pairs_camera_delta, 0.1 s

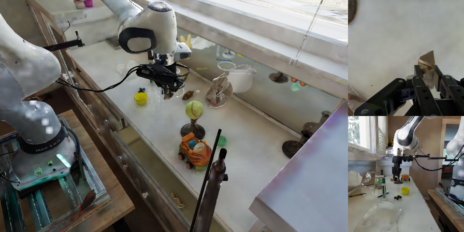R -22 -94 842, 5 63 77, -90 -30 31, 21. Camera 587, 0 -73 -69

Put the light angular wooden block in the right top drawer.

position x=-4 y=-1 z=-6 rotation rx=-0.3 ry=-1.2 rz=-0.6 grip=-21
